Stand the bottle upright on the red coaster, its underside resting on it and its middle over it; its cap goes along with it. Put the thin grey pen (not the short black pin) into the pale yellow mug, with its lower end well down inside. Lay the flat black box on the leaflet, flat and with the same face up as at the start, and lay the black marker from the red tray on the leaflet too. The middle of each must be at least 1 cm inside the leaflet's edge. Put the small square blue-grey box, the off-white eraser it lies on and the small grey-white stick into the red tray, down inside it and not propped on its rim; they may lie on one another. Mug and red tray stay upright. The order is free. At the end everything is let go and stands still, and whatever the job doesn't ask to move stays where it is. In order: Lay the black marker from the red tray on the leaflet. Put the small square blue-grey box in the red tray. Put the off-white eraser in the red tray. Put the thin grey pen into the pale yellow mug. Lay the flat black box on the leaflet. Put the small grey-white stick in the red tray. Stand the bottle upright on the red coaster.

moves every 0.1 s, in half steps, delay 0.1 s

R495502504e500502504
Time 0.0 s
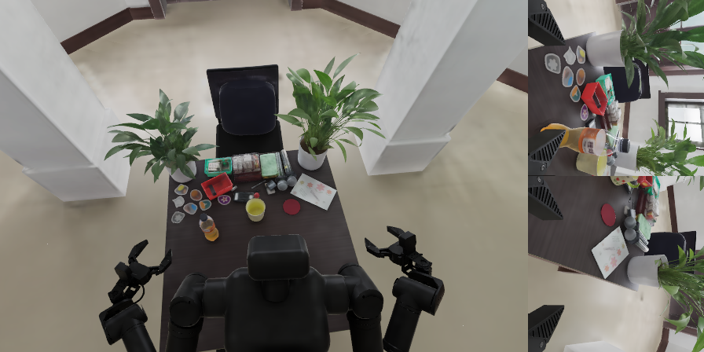C560 R614783348464557574590499544108e589760230 L394787339533526591594500466108e427758219

R484506518503498505500e502510513
R466512540503496512500e503522530
R447518561506492517500e503534545
R424520578507488519500e504542560
R406520591506486522500e504546573
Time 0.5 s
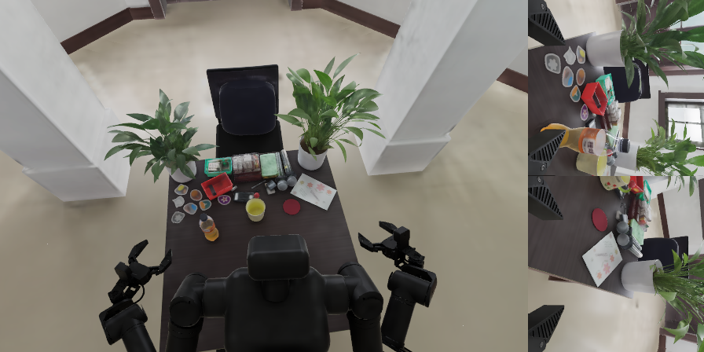C560 R605787359456552573587506548108e590765238 L394787339533526591594500466108e427758219

R385514603505482524500e503546587
R366510610504478522500e505544599
R347504612505474520500e503540609
R332496608503470516500e500534617
R326492600501466511500e501524623
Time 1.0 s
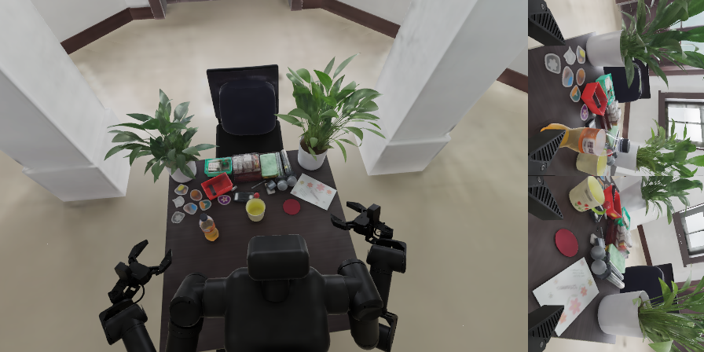C560 R575791382436541565576519562108e590774258 L394787339533526591594500466108e427758219

R323486588502466504500e500514626
R327486573501466497500e499504624
R333490559500464491500e498494623
R350496549499466483500e499484620
R371502537500470478500e500476613
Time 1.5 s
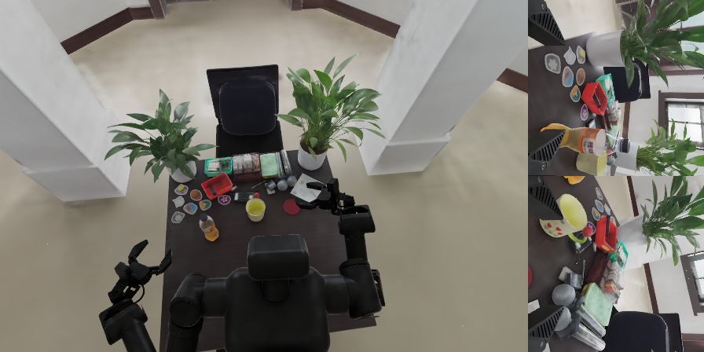C560 R530791401421545541554519582108e590775289 L394787339533526591594500466108e427758219

R394506528501474475500e500470599
R418516523502478472500e501466590
R440518522503482470500e501464581
R458522520503486470500e502464570
R475518518503490474500e502466556
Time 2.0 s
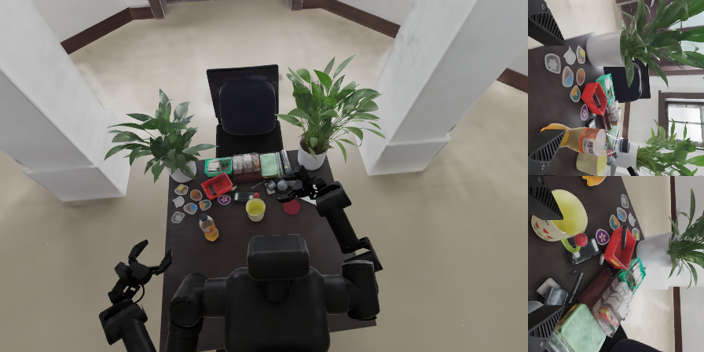C560 R511795407427563528541507591108e590768311 L394787339533526591594500466108e427758219

R488516517503492479500e503472543
R496512515503494483500e502478532
R501508511502498490500e500486520
R503502505e502494508
hold
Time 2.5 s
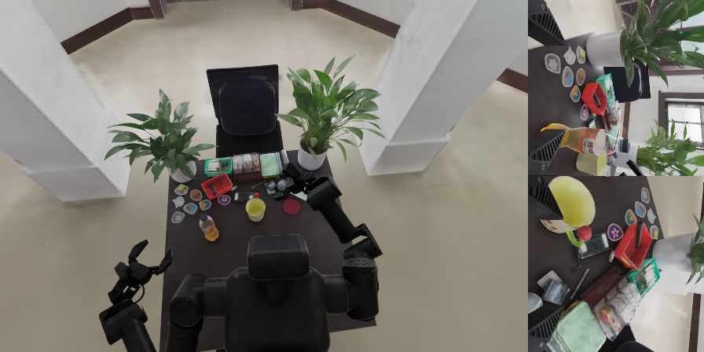C560 R510798410434570527539501592108e591764318 L394787339533526591594500466108e427758219

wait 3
R504498500e504500498
R522494500500504504500e509506487
R547488502498512510500e519512471
R576488502498518514500e527518454
R600484501499522516500e534520442
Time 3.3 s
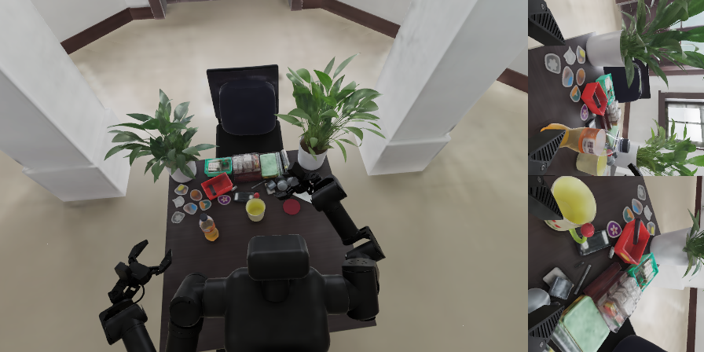C560 R518795410432566531544503590108e594765313 L394787339533526591594500466108e427758219

R624482496499524516500e540518430
R644478492500526513500e544514424
R659474485502528510500e545510417
R662472477505528506500e546504414
R660470469507526501500e546498414
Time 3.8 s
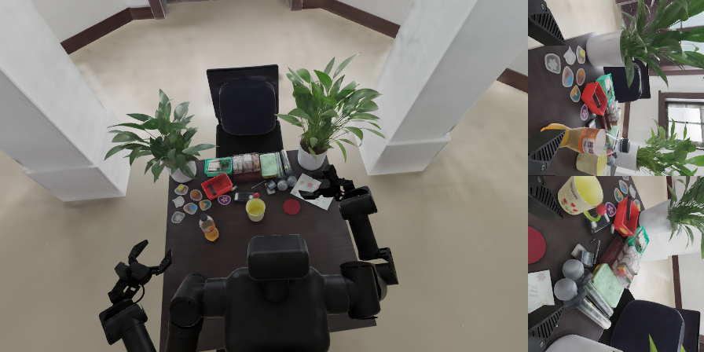C560 R552788408434558547562508578108e604767296 L394787339533526591594500466108e427758219

R651468464507524497500e542492420
R633466464506520495500e536488430
R607468465506516495500e530486442
R579476471505510496500e522488457
R549486481502506495500e514492473
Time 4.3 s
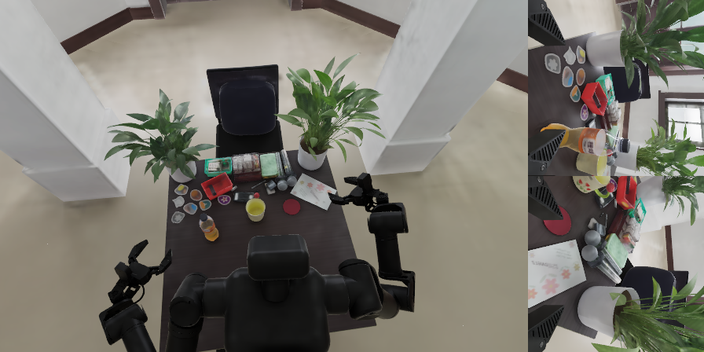C560 R582780400444557560574501568108e612766281 L394787339533526591594500466108e427758219

R521494492e506496488
R505500497
R502502499
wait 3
L502496513501500497500e496504506
L503486545506496488500e485514520
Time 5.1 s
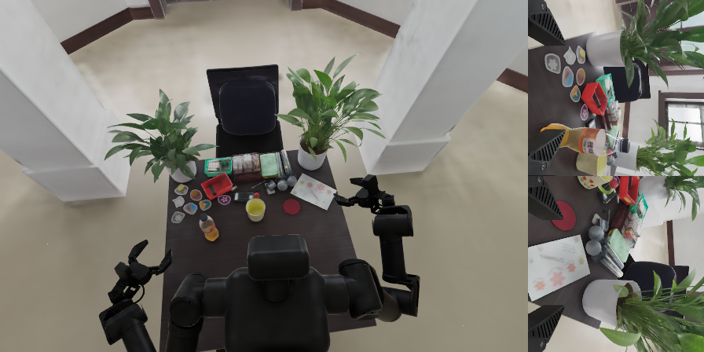C560 R584779399445557561574500567108e613765279 L394787339533526591594499466108e426758220

L510470591510494480500e471526542
L521458629512496470500e457538564
L539444657512498464500e445540586
L556442670504502463500e440538602
L580444670497508466500e437530614
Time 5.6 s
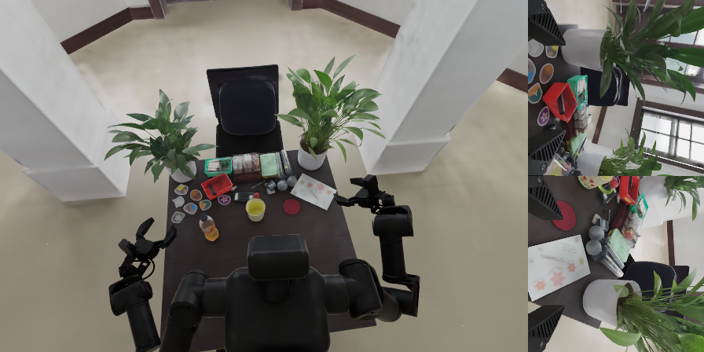C560 R584779399445558561574500567108e613765279 L398778367532512594593478471108e417764234

L600442661489512472500e434516622
L617452639482516480500e436500623
L625458611476520491500e439486619
L621472578471522500500e444474611
L607480549472520511500e449464597
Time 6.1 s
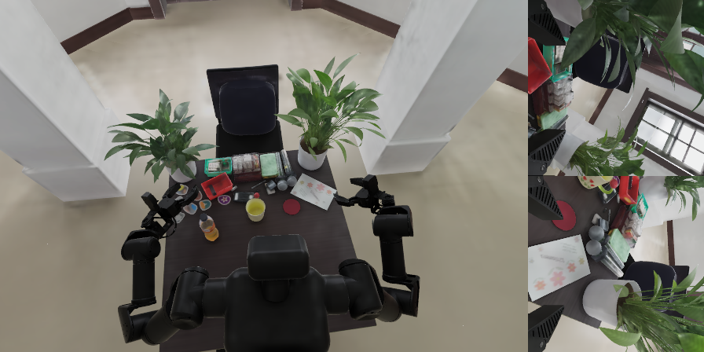C560 R584779399445558561575500567108e613765279 L427768403546523585583455467108e401765264

L585494526475518516500e456460580
L562498509480514518500e466462563
L538502500484510517500e476468542
L522502499490506511500e486480527
L509498500498504505500e494492512
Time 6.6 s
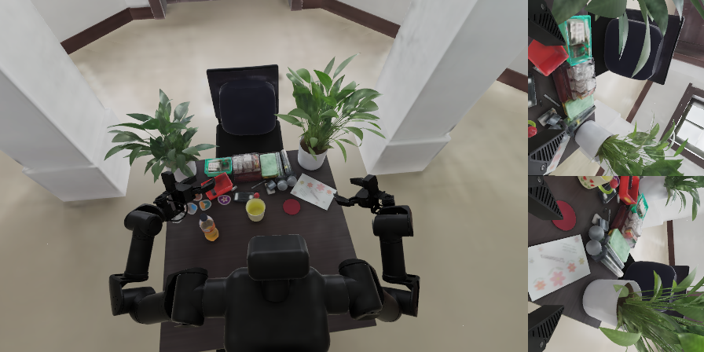C560 R584779399445558561575500567108e613765279 L440768406550544575586460466108e393757278

hold
hold
hold
hold
L501502502e501500502
L509506509497496499500e502502508
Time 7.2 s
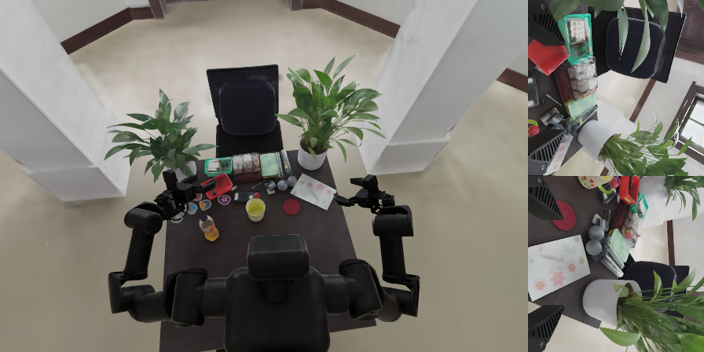C560 R584779399445558561575500567108e613765279 L441768406550544574585461466108e392757280

L517510518495494498500e504502518
L528514527494494496500e507502528
L534520535492492497500e508502536
L539530537488490499500e512500543
L544536537485488501500e511498548
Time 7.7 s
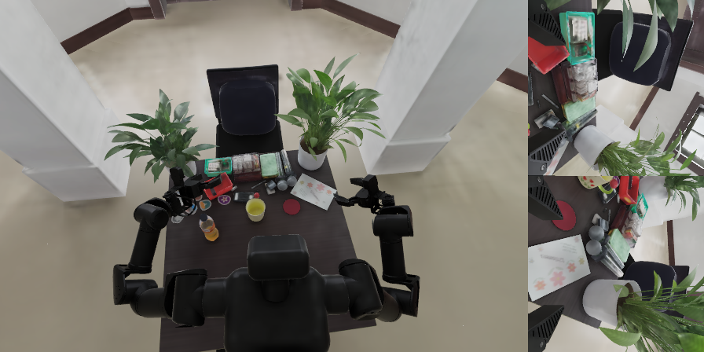C560 R584779399445558561575500567108e613765279 L446772412545548575587459474108e393757286

L546542536481486502500e512494554
L541550531480486505500e513490556
L536558525478486510500e513486556
L528566518474484515500e514482558
L518566509472482520500e515478559
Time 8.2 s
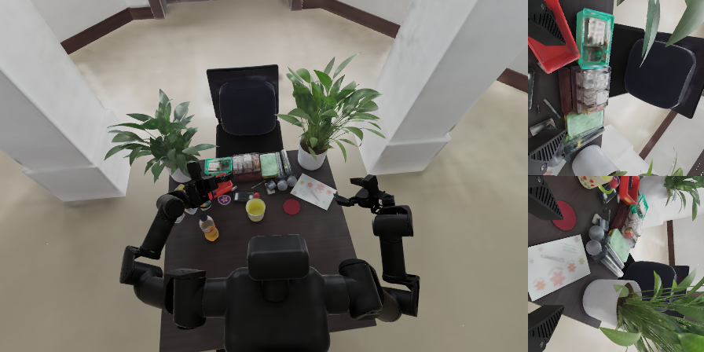C560 R584779399445558561575500567108e613765279 L455787420529566569593462497108e397754300

L503568501472482524500e513474556
L488564494473482526500e511472552
L474560488472482529500e511470548
L462552480472482531500e512470543
L452542478475482532500e509470538
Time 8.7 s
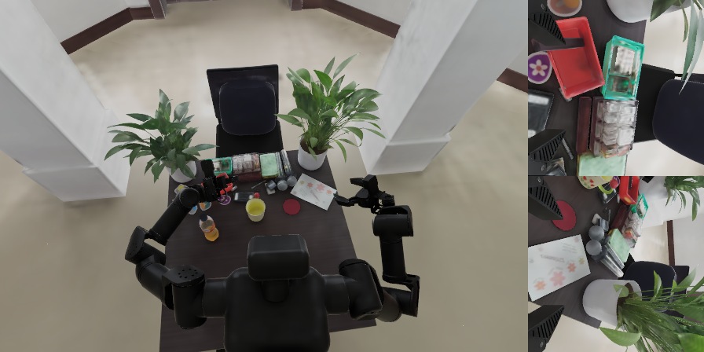C560 R584779399445558561575500567108e613765279 L449803417499586551597489521108e399747312

L450532477479484530500e506472532
L450522479482486528500e507474528
L456514481487488524500e506478522
L466508485491490518500e503484516
L480504490494494510500e502490510
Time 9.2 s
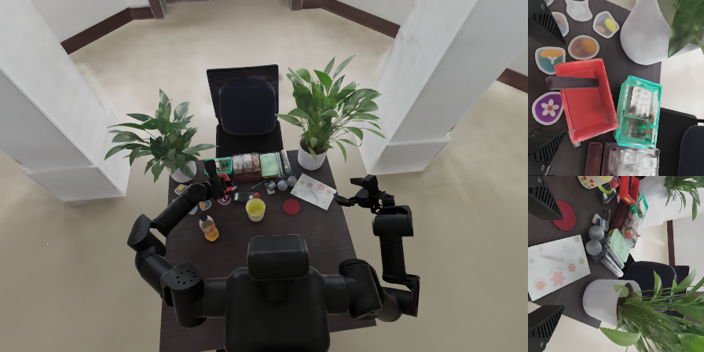C560 R584779399445558561575500567108e613765279 L437808412473589537593515533108e401742319

L492502497e503496505
hold
hold
hold
hold
L500502500500500500460
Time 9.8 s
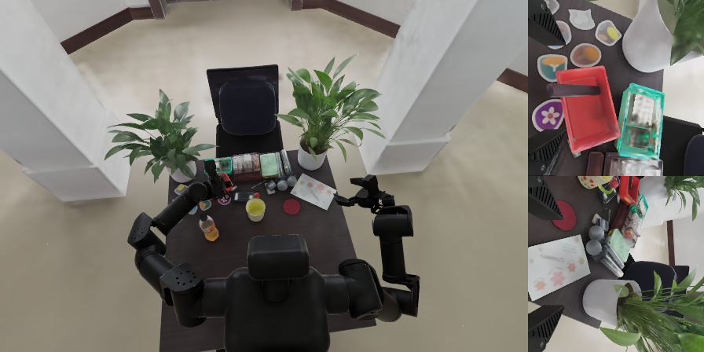C560 R584779399445558561575500567108e613765279 L436808411471589535593516533108e401741319

L500504500500500500460
L500506500500500500460
L501506502500500500460
L500508500500502500462
L500508500500502500473e495486504
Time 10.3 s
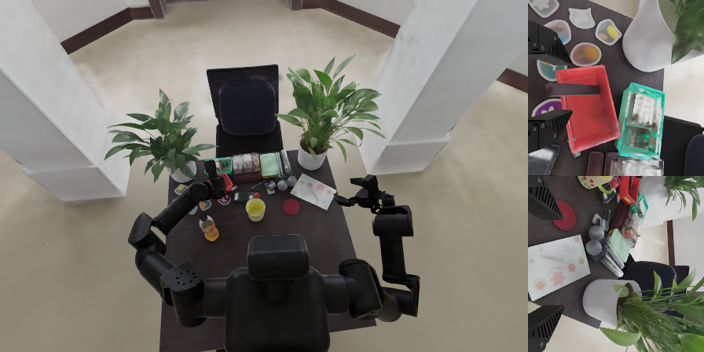C560 R584779399445558561575500567108e613765279 L437809412472589536593516533053e401741320

L497508499500500500484e494484505
L496504502501500502494
L500504500
L500504500
L500518500500504500500
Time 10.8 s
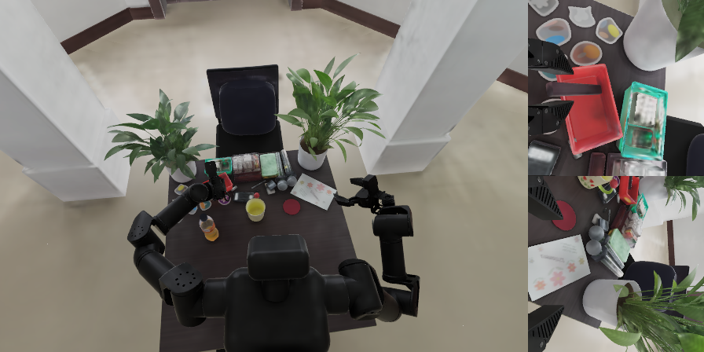C560 R584779399445558561575500567108e613765279 L436811411472589536593517533038e400739320

L500530500
L498526496498504501500
L501512497500502500471e496492502
L500502500500500500471e496492502
L497498499500500500478
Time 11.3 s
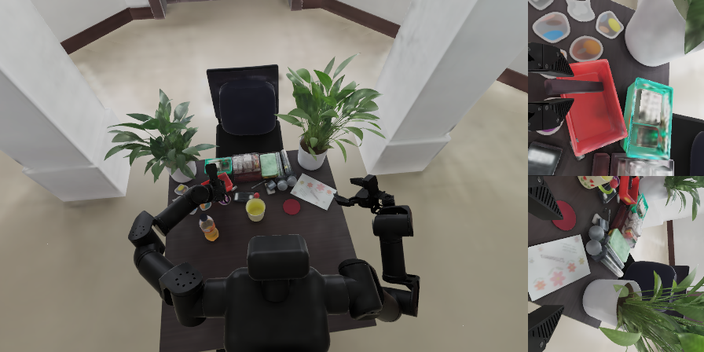C560 R584779399445558561575500567108e613765279 L436815411473589536594517531022e401739320

L500498500500500500488
L500498500500500500488
L500500500500500500488
L505478496
L506454490
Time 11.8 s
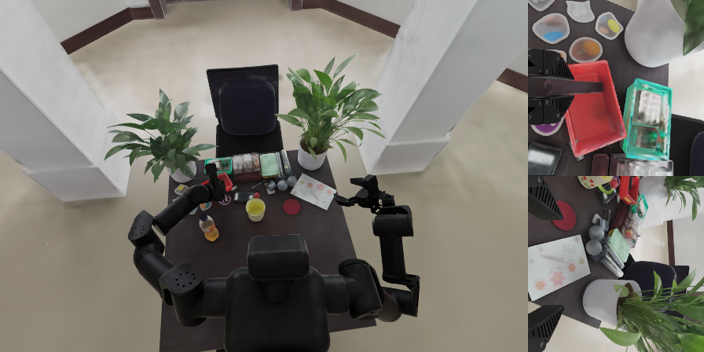C560 R584779399445558561575500567108e613765279 L436814411472589536594517531022e400739320

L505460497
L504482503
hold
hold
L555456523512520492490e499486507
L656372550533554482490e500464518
